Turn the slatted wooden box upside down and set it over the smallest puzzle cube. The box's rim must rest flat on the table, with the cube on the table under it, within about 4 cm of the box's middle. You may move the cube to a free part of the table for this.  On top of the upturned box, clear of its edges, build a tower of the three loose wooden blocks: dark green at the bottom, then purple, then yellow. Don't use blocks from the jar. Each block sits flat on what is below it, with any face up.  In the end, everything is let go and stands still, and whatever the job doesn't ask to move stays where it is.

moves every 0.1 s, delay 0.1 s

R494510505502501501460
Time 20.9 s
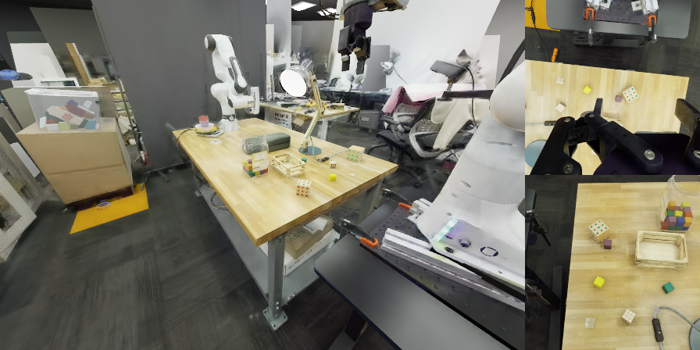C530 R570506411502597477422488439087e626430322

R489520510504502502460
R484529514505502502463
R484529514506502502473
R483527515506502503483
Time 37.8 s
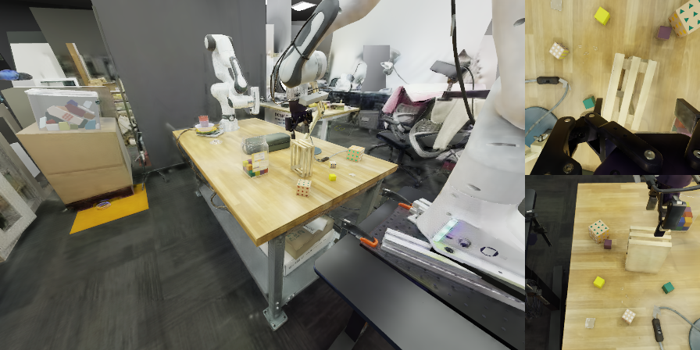C530 R543570456514599496419509443087e583445367

R503498499501504504500
R502498499501504504500
R503498500501506505500
R507498501502506506500
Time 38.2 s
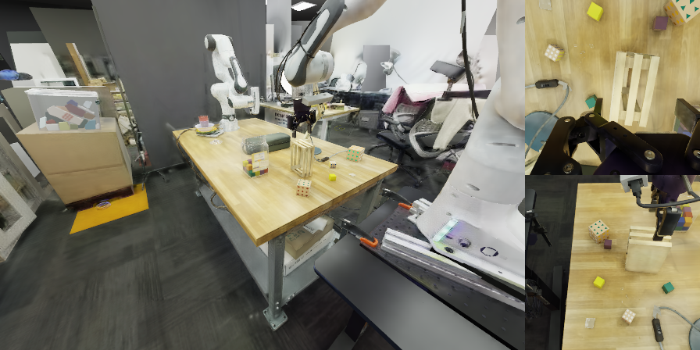C530 R544570457507600498413505451087e585444366

R506497501502506506500
R502498499501504504500
R500499497
R499498497
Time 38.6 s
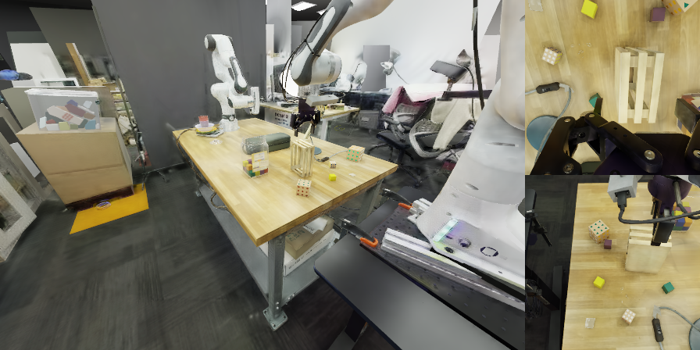C530 R547570458500600500409500458087e588442365

R499498498
R499498498
R499498498
R499499498
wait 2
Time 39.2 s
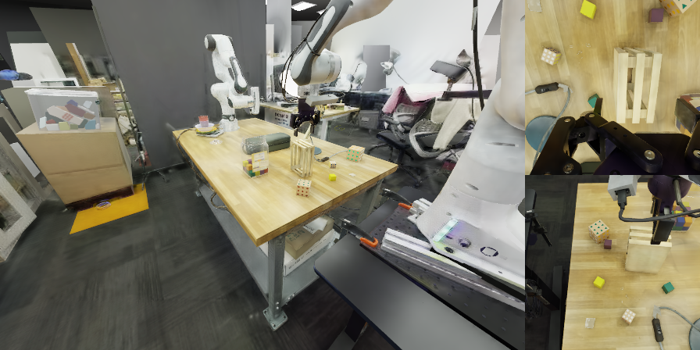C530 R546569458500600500410500457087e588442365

hold
R499510499
R498519498
R497518499
R497514500501501500500
R499510500
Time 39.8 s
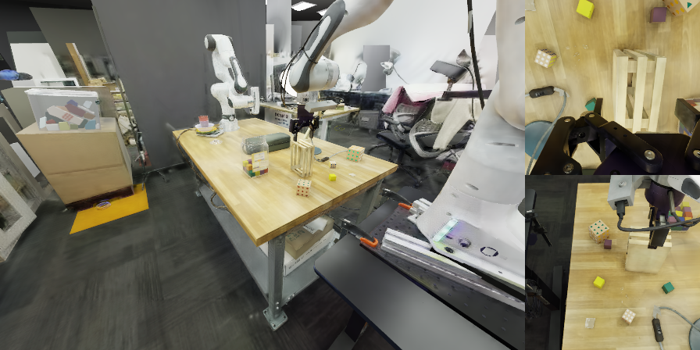C530 R546575457500600500409500458087e586444367

R500514500
R499513501
R499509501
R499507501
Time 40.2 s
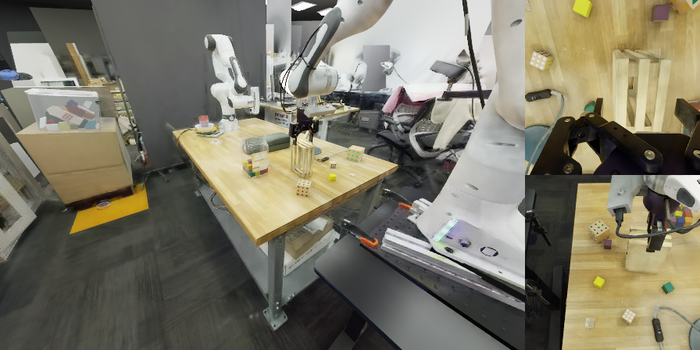C530 R546580457500600500409500458087e584446369

R499508501
R499509501
R499507501
R499504501
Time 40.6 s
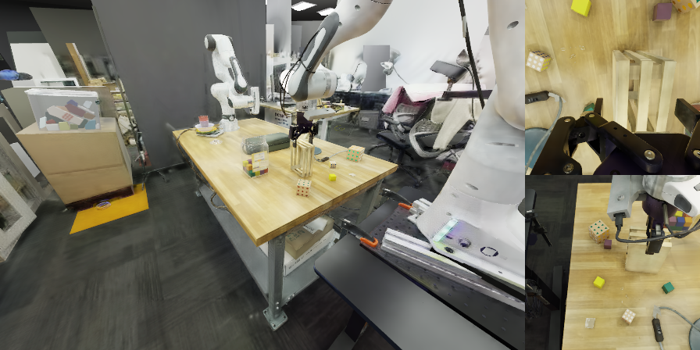C530 R546583457500600500409500458087e583447370

hold
hold
hold
R500501501500500500460
R500501500500500500460
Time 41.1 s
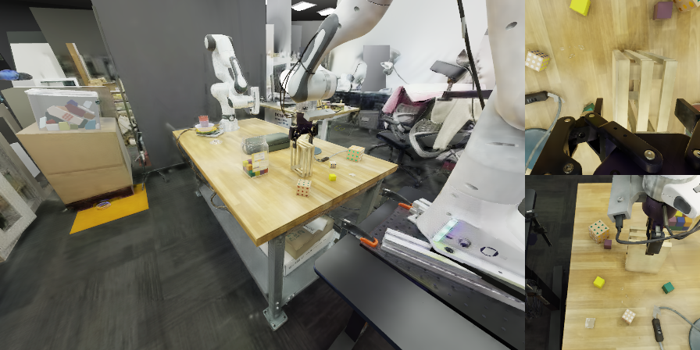C530 R545583457500600500409500458086e583447370

R500500500500500500460
R500500500500500500460
R500499500500500500460
R500499500500500500460
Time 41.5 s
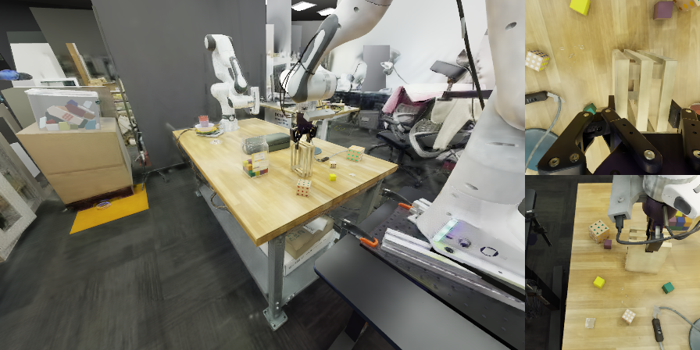C530 R545583457500600500409500458060e583447370

R501488500500500500460
R502477500500501499460
R515473502502502492490
R525478503505502485490
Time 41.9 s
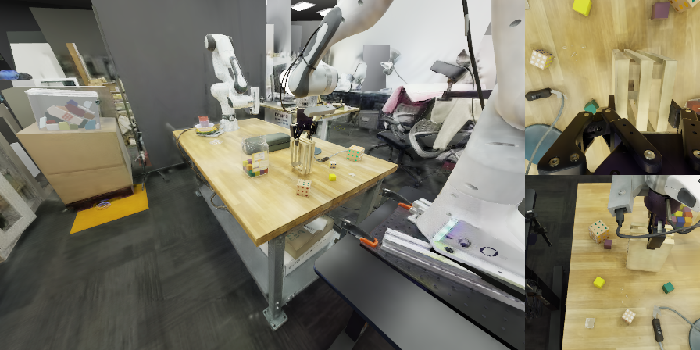C530 R546577458502600500409502459060e584445368

R530489504507502482490
R529494504507502482490
R532497505507503482490
R531499506507503482490
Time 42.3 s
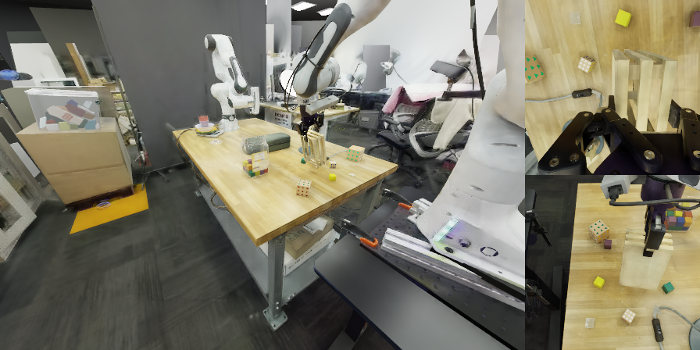C530 R560573460529595510412531464060e582444364

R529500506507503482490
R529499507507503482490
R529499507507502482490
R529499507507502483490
